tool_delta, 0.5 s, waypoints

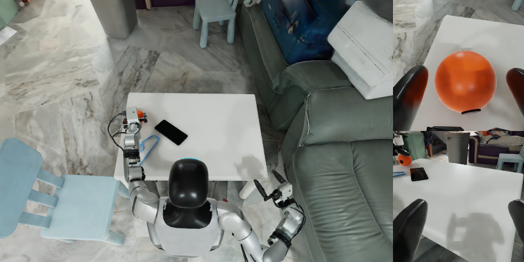R 301 891 292, -48 3 87, 88 1 48, 78. L -274 952 617, -15 47 87, 98 0 17, 78. Camera 1464, 2 87 49, 100 -2 0

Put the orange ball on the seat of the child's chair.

R500500500500500500500 L489498522500500500501
